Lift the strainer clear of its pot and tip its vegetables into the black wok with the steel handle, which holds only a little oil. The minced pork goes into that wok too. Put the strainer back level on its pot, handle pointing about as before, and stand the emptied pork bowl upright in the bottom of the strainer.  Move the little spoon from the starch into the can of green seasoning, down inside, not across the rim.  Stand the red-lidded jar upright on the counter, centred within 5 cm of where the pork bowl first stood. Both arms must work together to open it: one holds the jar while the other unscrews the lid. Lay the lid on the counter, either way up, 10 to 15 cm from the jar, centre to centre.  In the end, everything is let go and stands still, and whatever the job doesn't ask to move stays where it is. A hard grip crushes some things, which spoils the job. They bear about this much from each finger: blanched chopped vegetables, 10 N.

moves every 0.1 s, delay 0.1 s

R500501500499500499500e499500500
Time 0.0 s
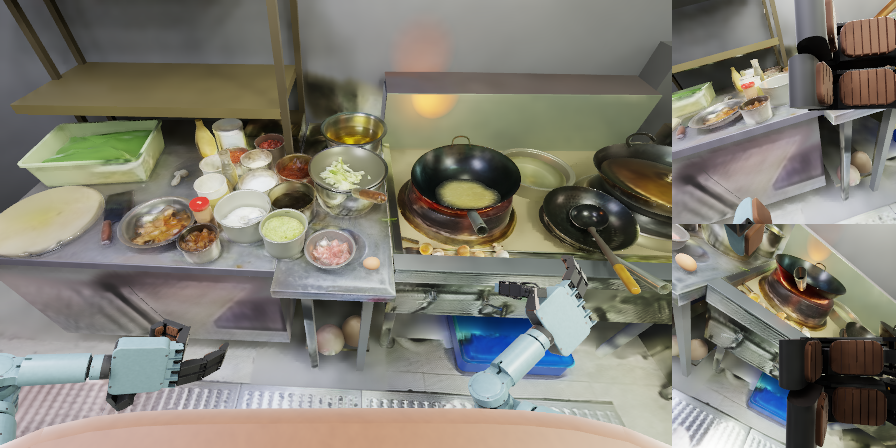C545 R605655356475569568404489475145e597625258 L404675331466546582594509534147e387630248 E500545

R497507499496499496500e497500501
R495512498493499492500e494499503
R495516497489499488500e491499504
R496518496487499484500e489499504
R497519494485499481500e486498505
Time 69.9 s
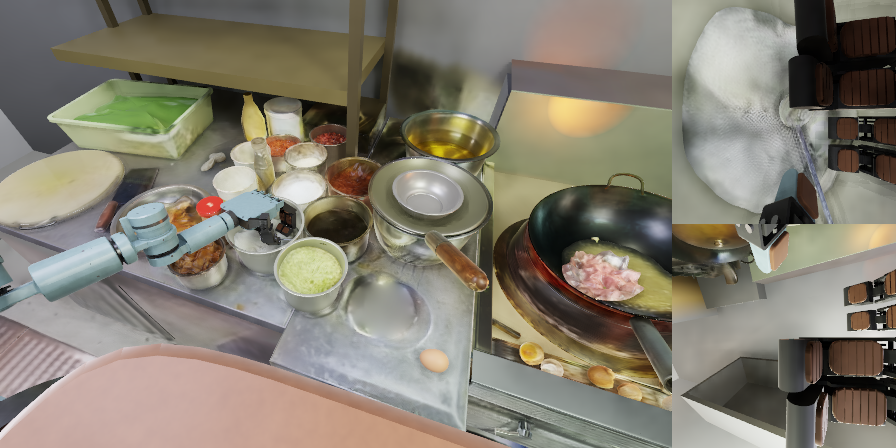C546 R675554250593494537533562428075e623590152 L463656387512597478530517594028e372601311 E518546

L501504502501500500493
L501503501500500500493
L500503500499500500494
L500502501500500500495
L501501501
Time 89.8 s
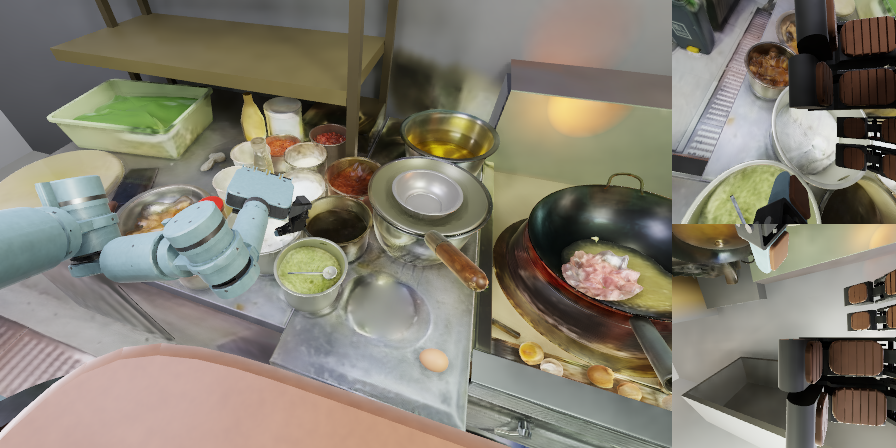C546 R675554249593494537533562428075e622590152 L463622370480597489460502592050e407594326 E518546

L442493537511478491522
L441494536510478492517
L449502531507485495509
L457509526504491497500
L463512522503494498500
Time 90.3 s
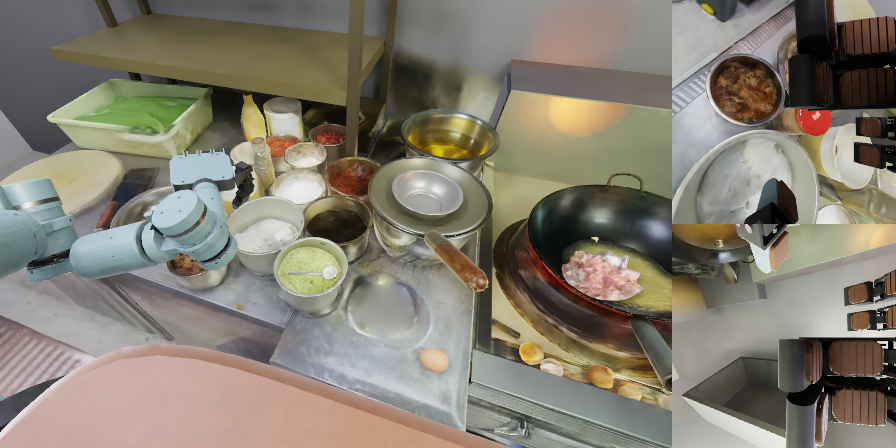C546 R675554249593494537533562428075e622590152 L434620389497600503431496572078e392595325 E518546

L467514520502496499500
L476511514501497500500
L485507507
L494503503
L498501501
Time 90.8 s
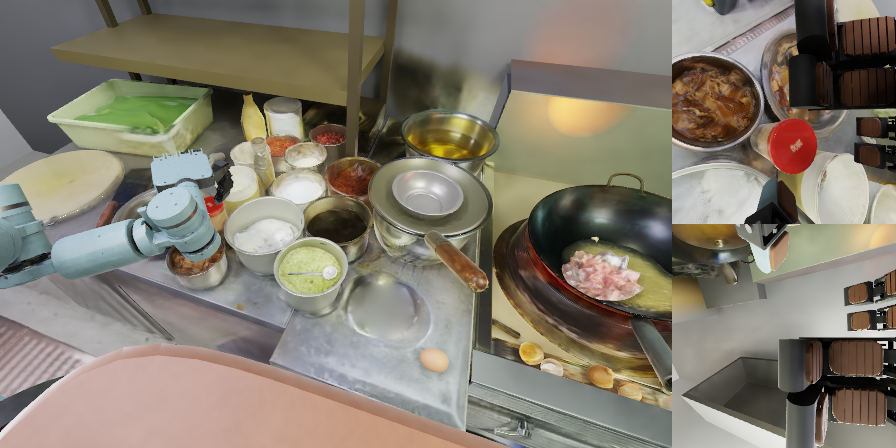C546 R675554249593494537533562428075e622590152 L421625396498600506427495568078e384595322 E518546

hold
hold
L500509502500499499500
L500517503
L500523502
L500526502
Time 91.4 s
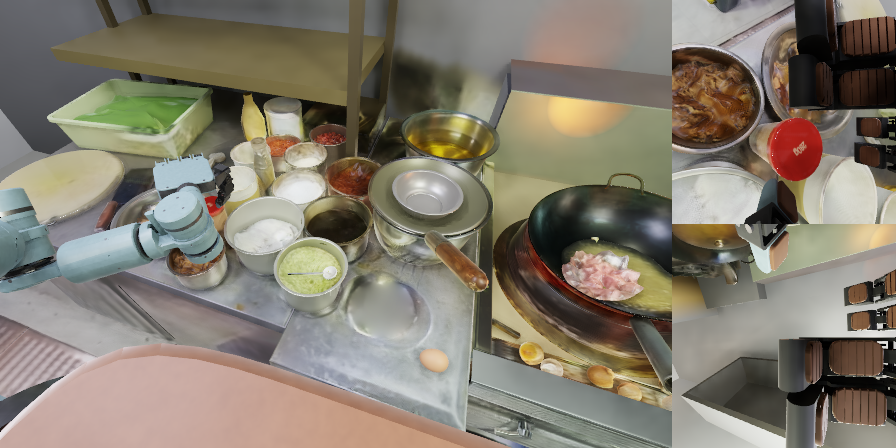C546 R675554249593494537533562428075e622590152 L421630398500600506426496567078e384597321 E518546

L500519500
L500512499
L500506500500500500466
L500502500500500500466
hold
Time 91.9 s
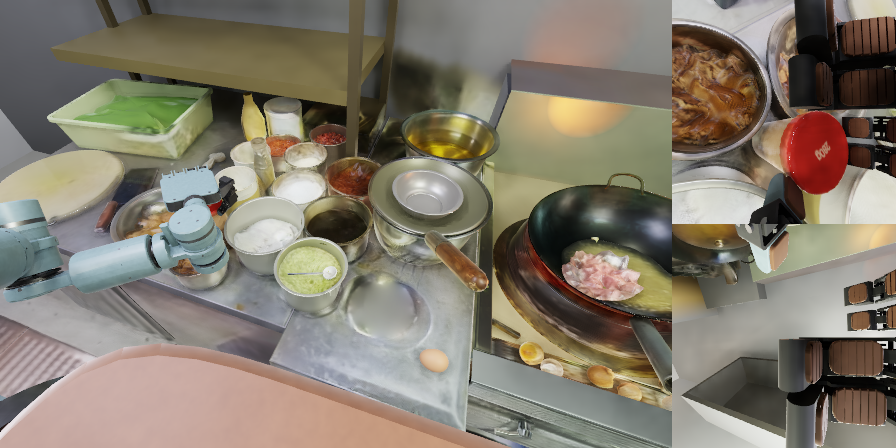C546 R675554249593494537533562428075e622590152 L421637398499600506426496567057e386600319 E518546

hold
hold
hold
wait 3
L500495500
L500490500
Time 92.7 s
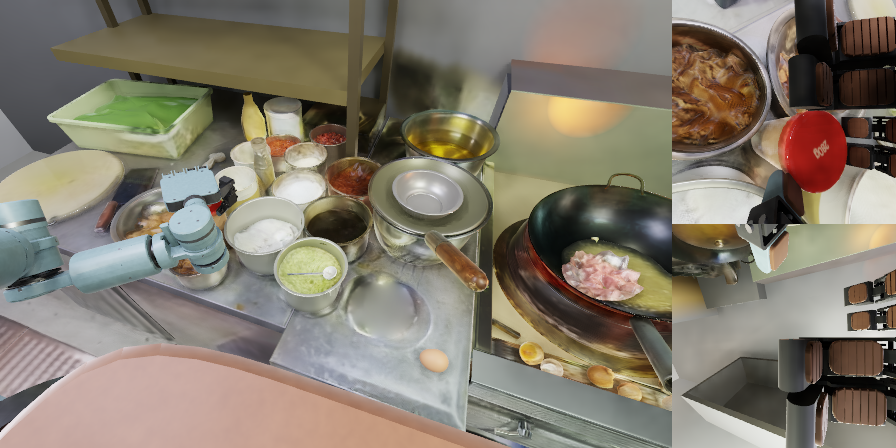C546 R675554249593494537533562428075e622590152 L421637398500600506426496567055e386599320 E518546

L500479500
L500468501
L501461501
L501458501
L501457502
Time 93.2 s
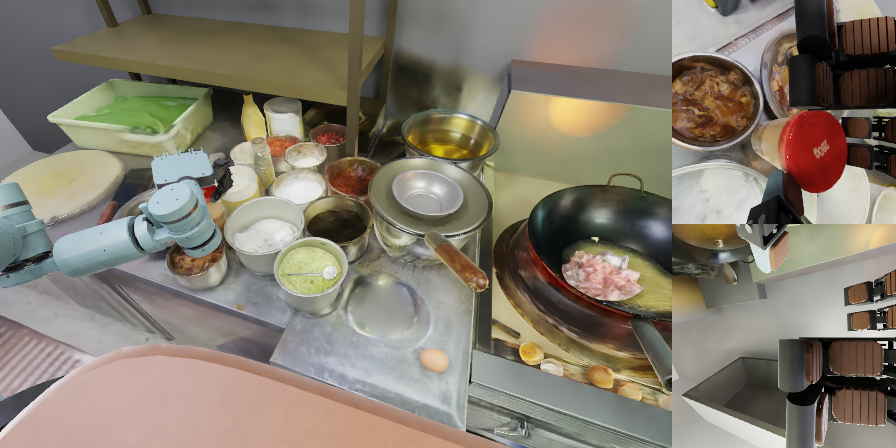C546 R675554249593494537533562428075e622590152 L421623397499600505426496568055e384594323 E518546

L500457502501500500500
L500467501
L501477501
L501488500
L500496500
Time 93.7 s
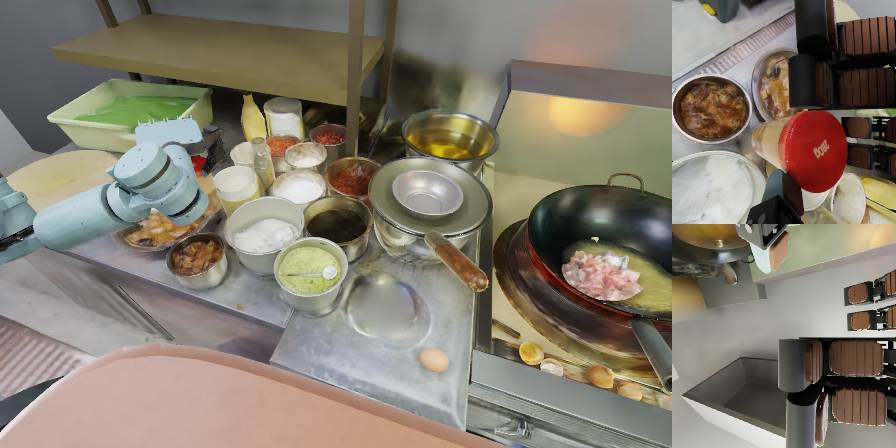C546 R675554249593494537533562428075e622590152 L421606398498600505427495568055e383586327 E518546

hold
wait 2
R496503501501498502500 L502500499500503500500
R492505502501497505500 L503500498500505500500
R483510505502494510500 L505500496500511500500
R474514507504492513500 L508501494500517500500
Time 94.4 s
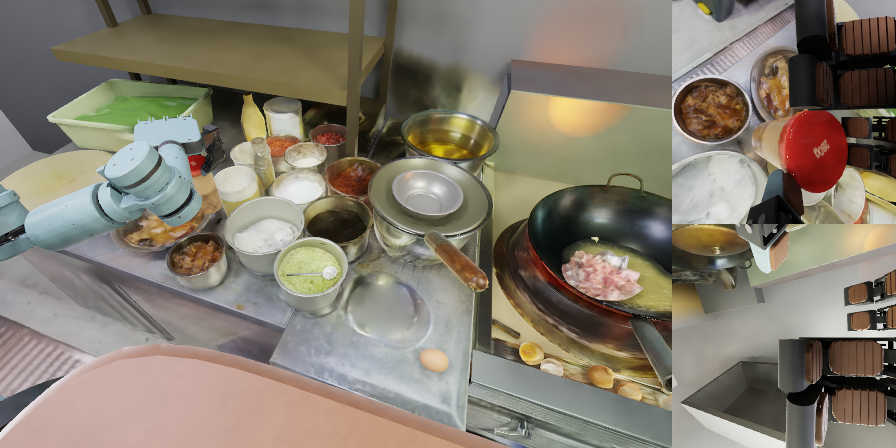C546 R672556250592499540531564430075e621591152 L423605397499600505431496573055e379584326 E518546

R465519509505489518506 L509501491501522501500
R458524511506486523506 L512500489501526501500
R456525512507486524505 L511500489501527501500
R454525512507486525500 L511500489501529501500
R454526512507485526505 L511501488501529501500
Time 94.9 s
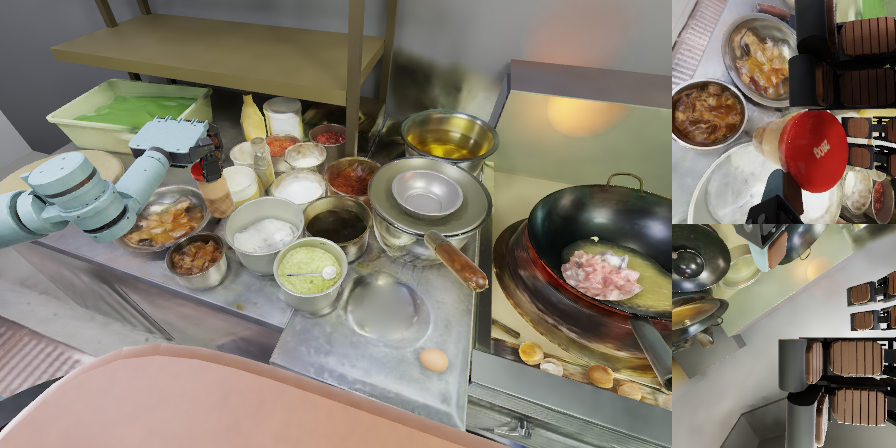C546 R651568256574527562517581444081e611599153 L431605392503600507474494596055e359575316 E518546

R454526513507485525500 L511501489501528501500
R454525513507485525500 L512502489500528501500
R453525512507485526500 L512501489501528501500
R454526513507486526506 L520501483501527501500
R454526514507485525506 L529502476500526501500
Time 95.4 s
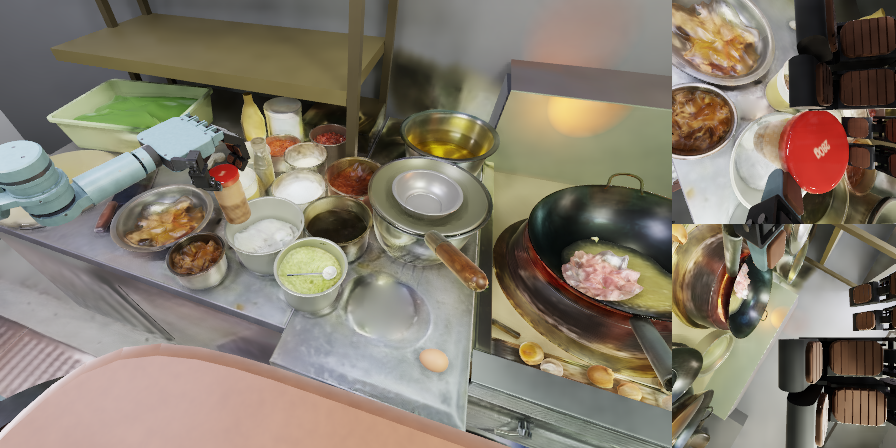C546 R624582263533545583489589456085e596610159 L441605384507600505531493595055e347566305 E518546

R455526516506485525505 L540500469500526501500
R457526519505485525500 L546499465500525501500
R457528524496483521500 L550496463500525500500
R456529528487481518500 L549497463501525500500
R457530530485480516500 L550498462500526500500
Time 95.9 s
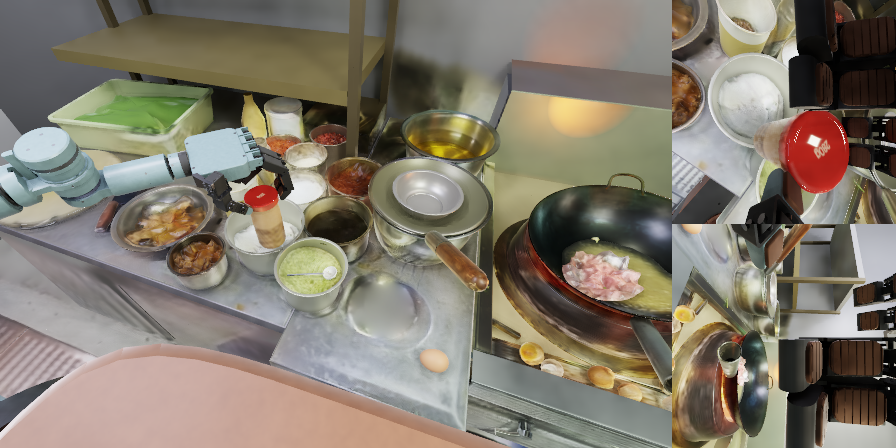C546 R599598274483550585463577448090e585618168 L465605365507600501573494568055e354569313 E518546

R458530532486480516500 L550498461500526500500
R459530532486480516500 L551497462500525500500
R459530533486480516500 L551498461500525501500
R459530533486480516500 L550501463500526500500e559526522
R459530533486480516500 L549505465499526500500e568530516
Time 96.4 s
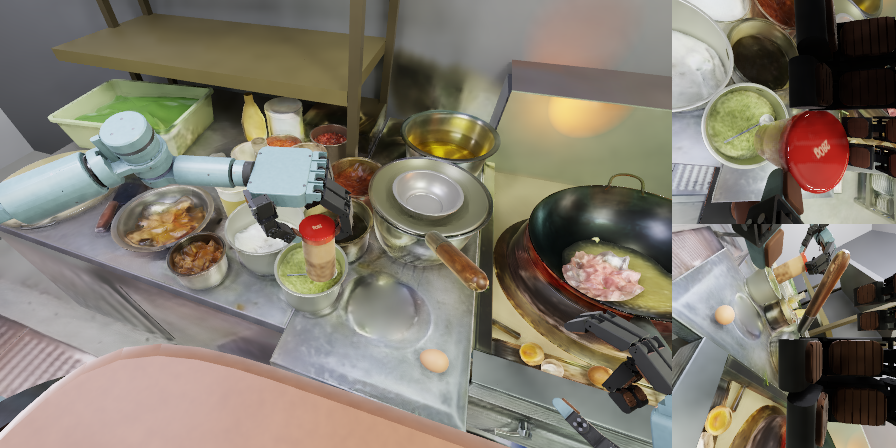C546 R575615291436556553471546416091e588624178 L492604344506600498597495524055e376576327 E518546

R459529534486480515500 L541518474500515500500
R459529535486480515500 L534527482500506499500
R464527536486483512500 L528536487499504500500
R469523538486485508500 L526541489499504500500
R472520539485486505500 L523534491e531522489
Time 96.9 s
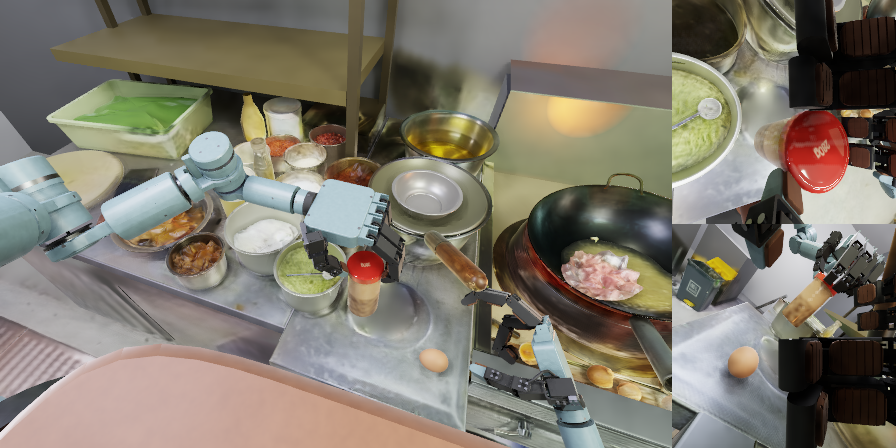C546 R554631310410543508497513401091e593630200 L511618333505600498600495502055e401589329 E518546

R475519540485487502500 L520525491
R478516537487489500500 L517520492
R480514534488490500500 L515517493
R484511527490491501500 L509515496
R488508522492493500500 L503513498
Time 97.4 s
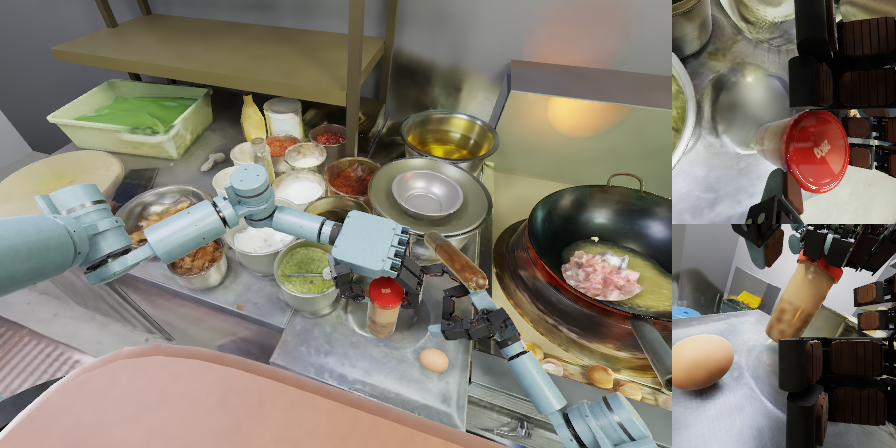C546 R541641329410536476520486403091e599629224 L520632330505600497600495501055e413597325 E518546

R492506515495496500500 L501511499
R495503509498498500500 L501509499
R497501504 L500507500
L500505500
L500502500
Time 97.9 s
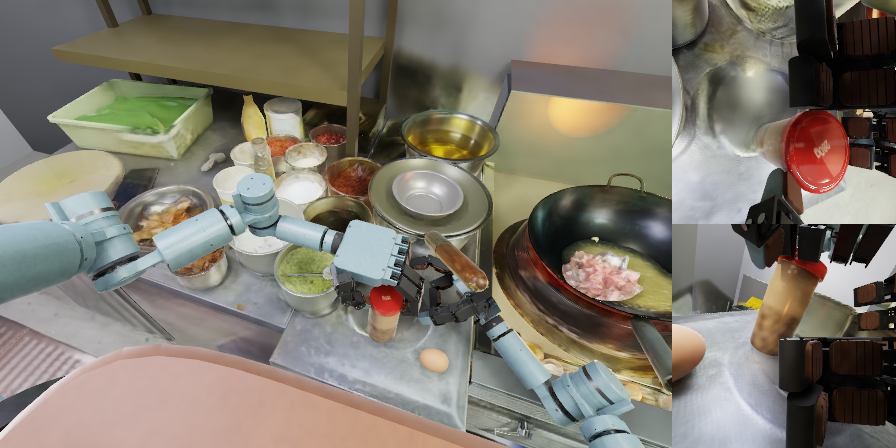C546 R538644335411534469525479406091e599626234 L521637329505600497600495501055e416599323 E518546

hold
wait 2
R494503498
R488506496500498500500
R479509493500496500500
R473512491500496500500
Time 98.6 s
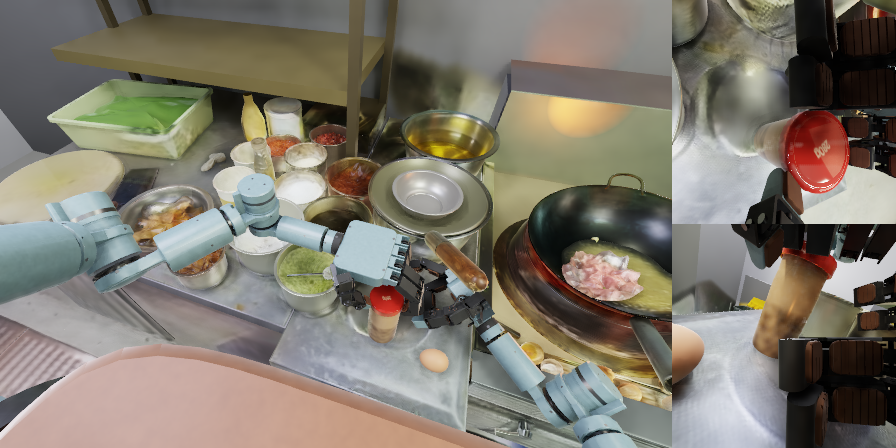C546 R534646333412534467527479406091e596626235 L521637329505600497600495501054e416599323 E518546

R475511491
R479509492
R486506494499500500496
R492504497
R496502498500500500460
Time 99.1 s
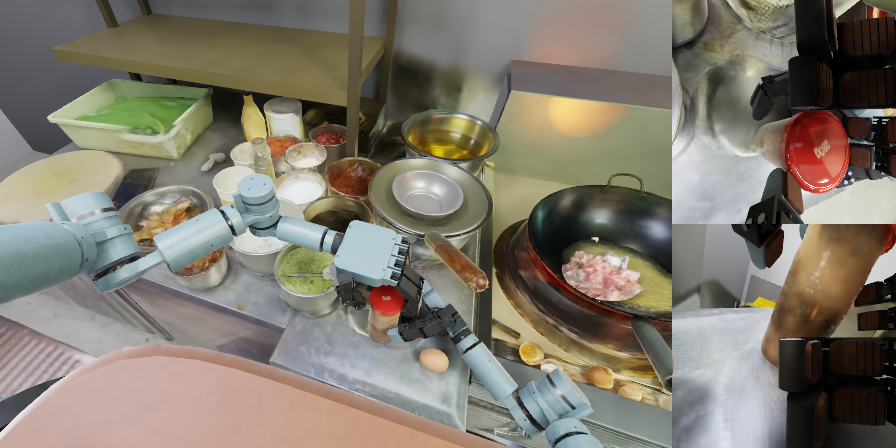C546 R524650330413535464530479407090e590626236 L521637329505600497600495501054e416599323 E518546

R499500499500500500460
R500500500500500500495
hold
hold
R500500500500500500506
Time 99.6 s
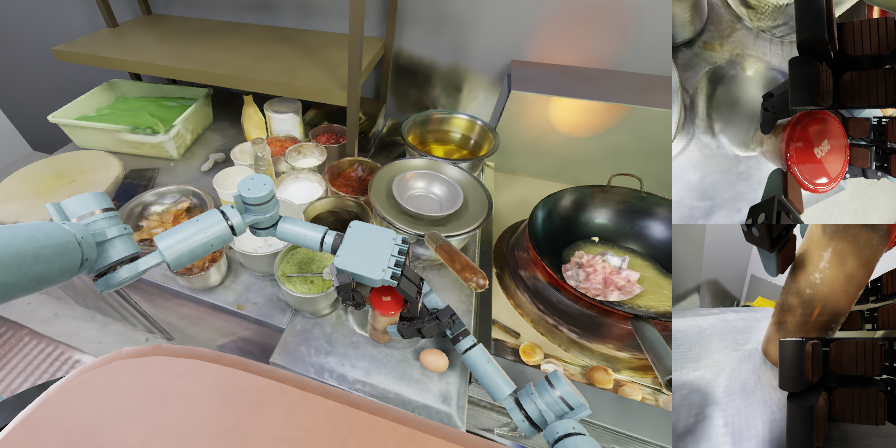C546 R523651329413535464530479407059e589626235 L521637329505600496600495501054e416599323 E518546

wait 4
L501500500500496500500
L501500500500491500500
L500501498500488500500
R500500500500501500500 L499501498500486500500
L499501498500482500500
R499500499500502500500 L500501498500478501500
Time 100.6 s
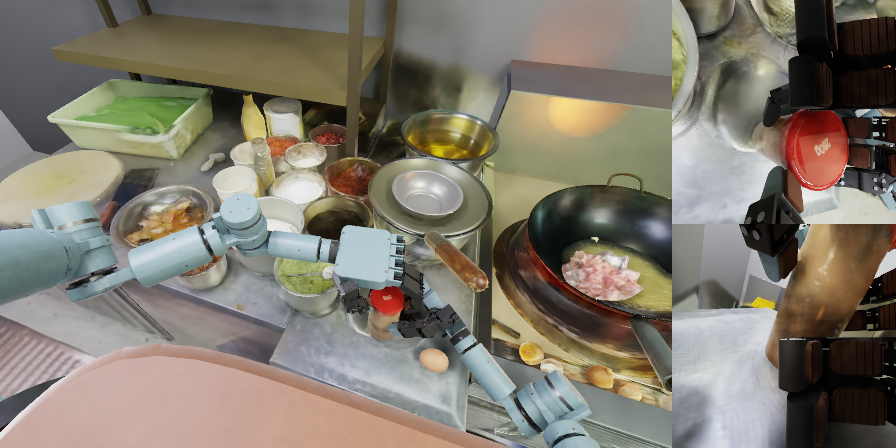C546 R523650330413534465529479407056e589626235 L522637329506600497597495524053e405601322 E518546

L502500497501478501500
L500500498502486500500
R500500500500502500500 L499500499502482500500
R500500500500503500500 L502500500500471500500
L502500497500468501500
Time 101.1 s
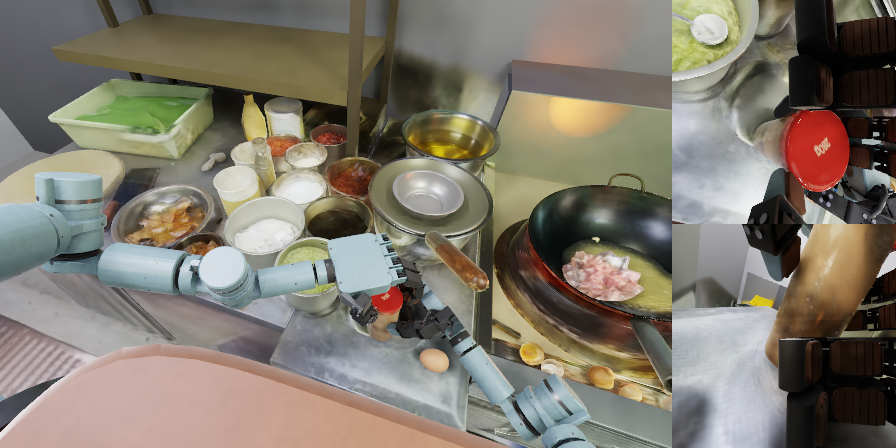C546 R522651329412535467527479406056e588627233 L522637330506600500578495562053e402594326 E518546

R500500500500503500500 L503501495499470500500
R500500500500503500500 L504501495499471499500
L504500495499474499500
R500500500500502500500 L504501495498477499500
L503501496499481500500
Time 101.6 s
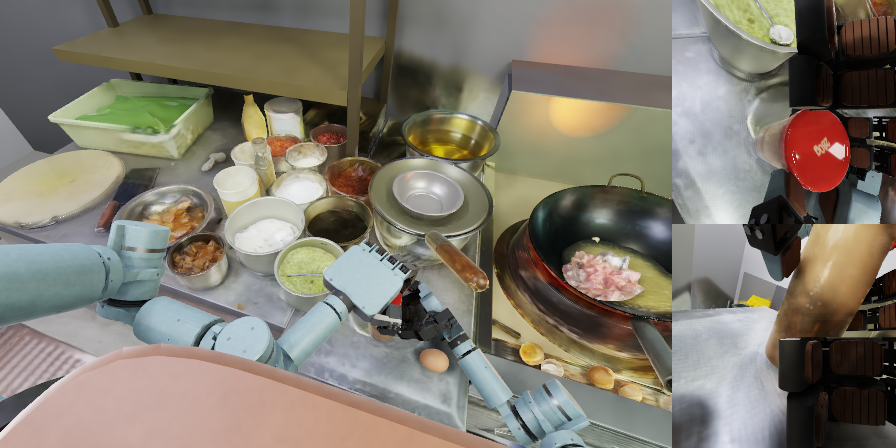C546 R522651329411534469525479405056e587627232 L523637330505600504532495595053e422607314 E518546

L503501497499485500500
R500501500500502500500 L503500498499488500500
L501500499500489500500
L501498499500494500500
L501497498
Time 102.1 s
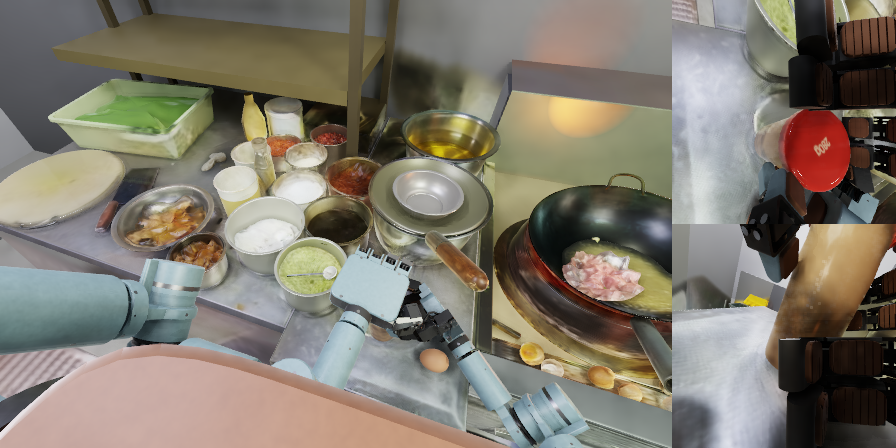C546 R522650329411534471523479405056e586628231 L524636330504600504507495600053e435612301 E518546

L501495499
L500494500
L500497500
hold
hold
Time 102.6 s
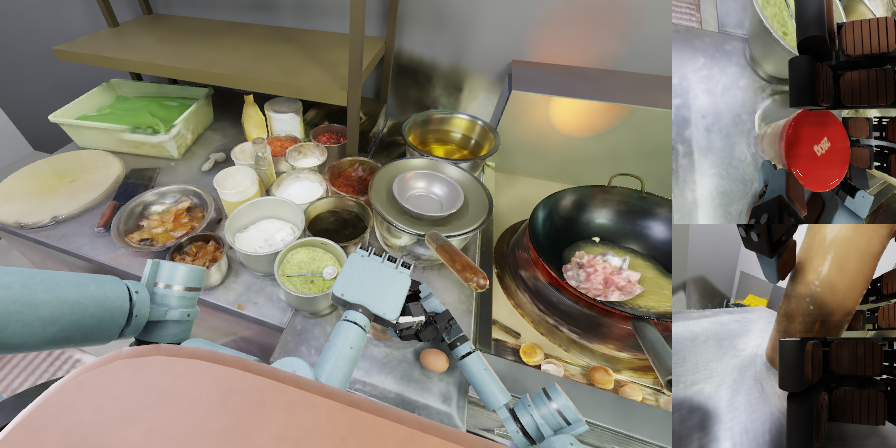C546 R522650329411534471523479405056e586628230 L524635329503600504506496600053e436611300 E518546

hold
L500493500
L500486500
L500491500
L500498500
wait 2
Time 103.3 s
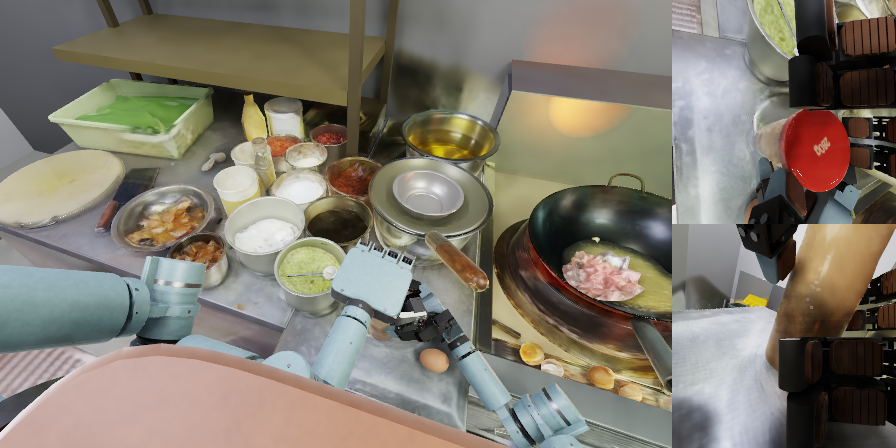C546 R522650329410534471522479405056e586628230 L524632329503600504506496600053e434610303 E518546

L494499501500506499500
L488498501500511499500
R500500500500500500525 L477498501501519500500
R500500500500500500525 L469498500501528500500
R504497501500500500525 L461502491501512500500
R508495501500500500518 L458507481501494501500
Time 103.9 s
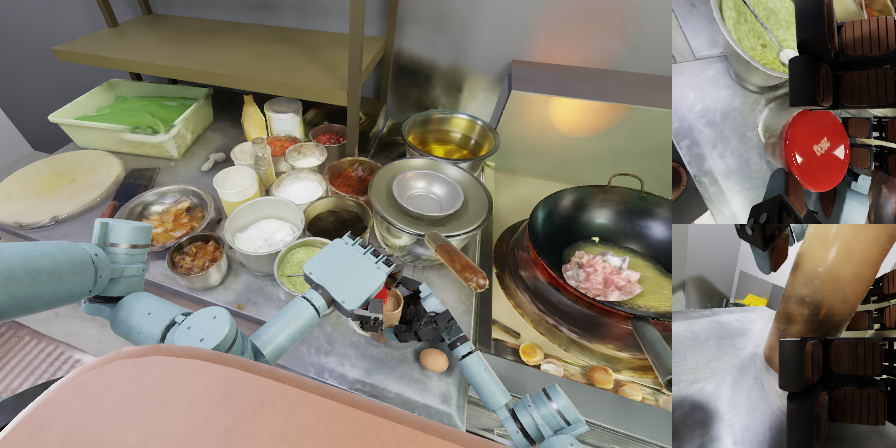C546 R523650329410534472522479405076e587628230 L513630328506600503536495593053e413607315 E518546

R516492502500500500507 L467517470499491500500
R522489503 L471523471499490500500
R522489503 L479536479499495500500e492517478
R521489503 L487547488e488509487
R515493503 L492548496
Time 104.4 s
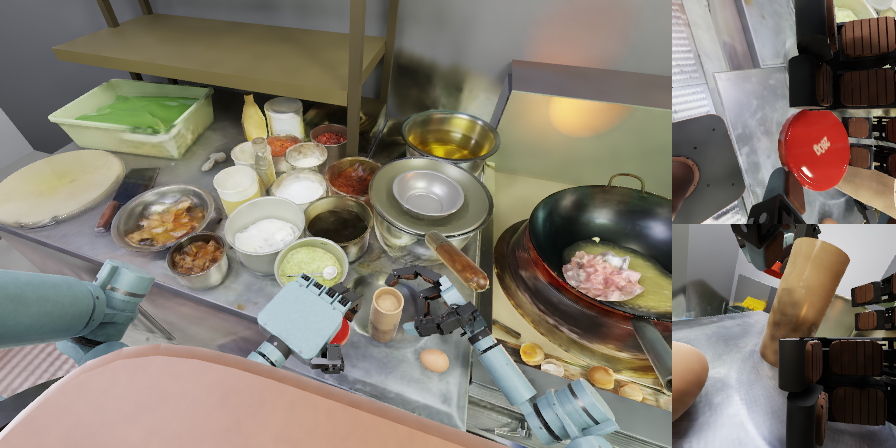C546 R532645331410533472522478405087e594629228 L498643316507600504524495597053e406617304 E518546

R509496502 L495547497
R504498500 L497538499
L499531500
L499520500
L499510499
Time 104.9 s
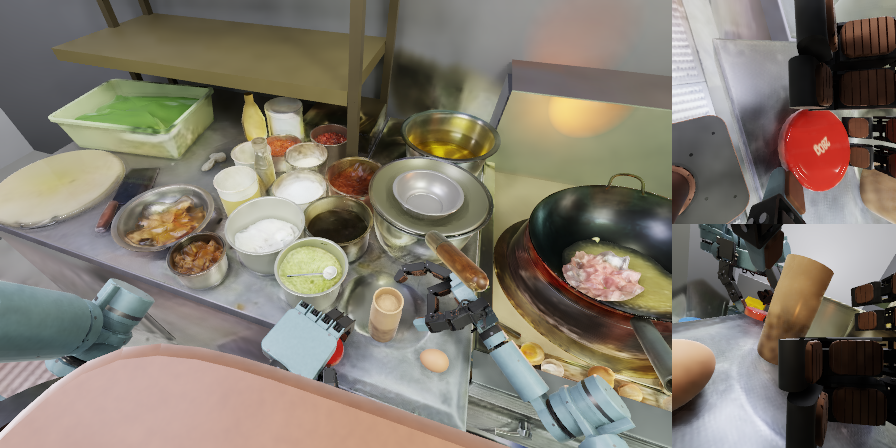C546 R536643331410533472522478405087e598628228 L496663316506600504523495597053e404621298 E518546

L500504500
hold
hold
hold
L500500499500500500528
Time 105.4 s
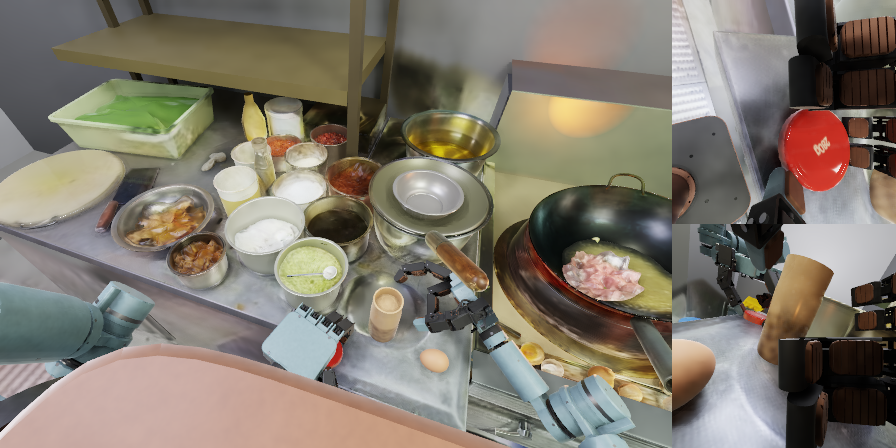C546 R536643331410533472522478405087e598628228 L496665316505600504523495597053e404621298 E518546

L500499500500500500528
L500481500500500500512
L499463500
L492453501
L485448501
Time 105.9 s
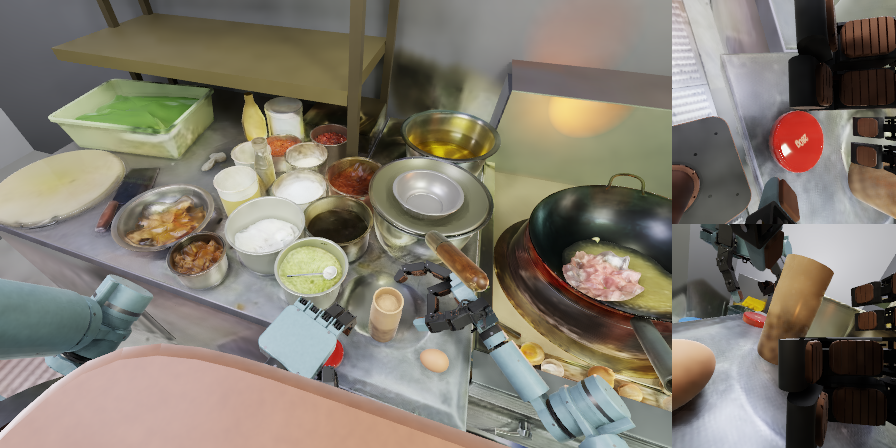C546 R536643331410533472522478405087e598628228 L495655315505600504524495597073e403619301 E518546

L484452501
L484456501
L489469500
L495482500
L497492500
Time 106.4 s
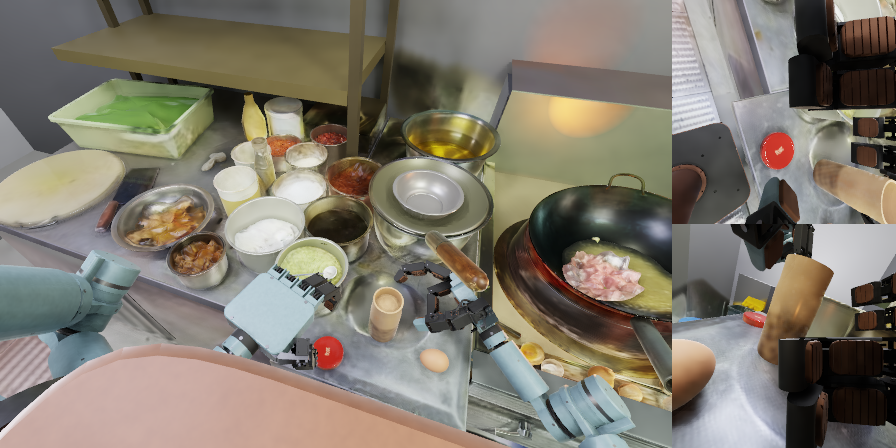C546 R536643331410533472522478405087e598628228 L487633315505600504524495597073e400615308 E518546

L499498500
hold
hold
hold
hold
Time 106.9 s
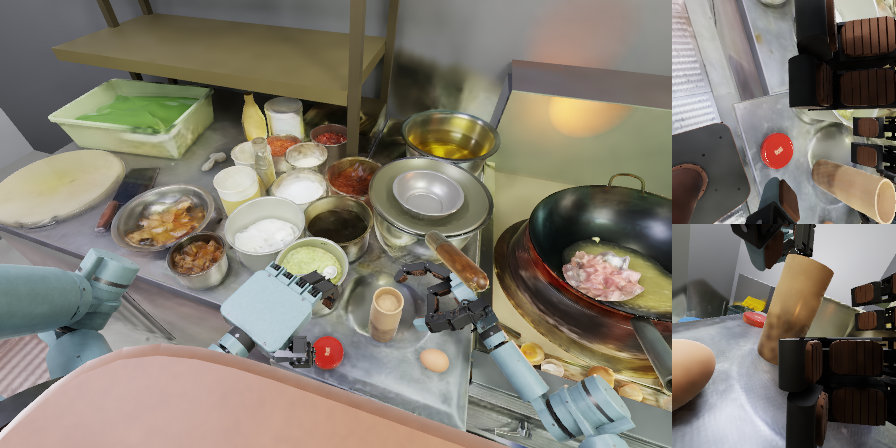C546 R536643331410533472522478405087e598628228 L487632315505600504524495597073e399614308 E518546

hold
hold
hold
hold
hold
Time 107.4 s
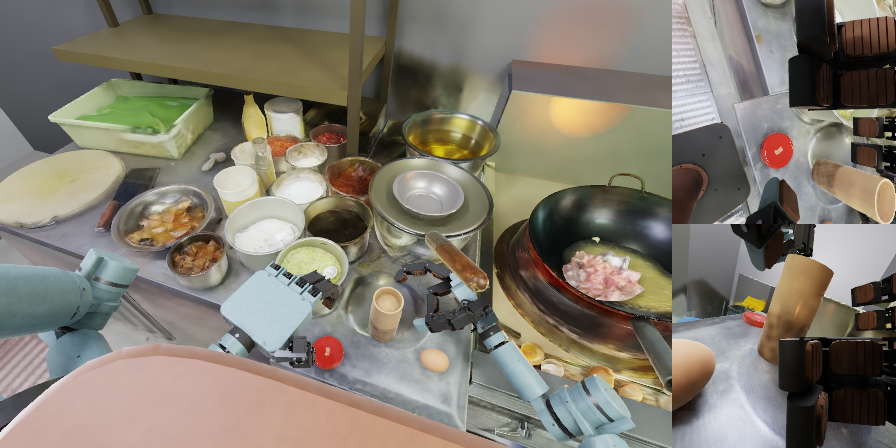C546 R536643331410533472522478405087e598628228 L487632315505600504524495597073e399614308 E518546

hold
hold
hold
hold
hold
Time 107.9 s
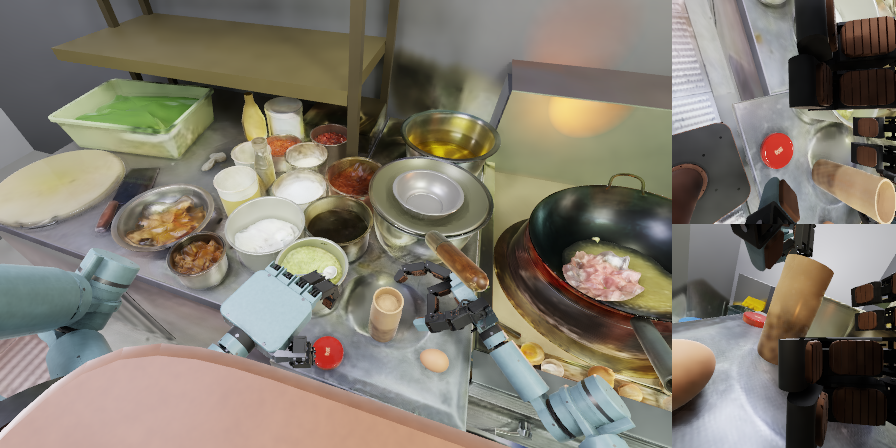C546 R536643331410533472522478405087e598628228 L487632315505600504524495597073e399614308 E518546

done
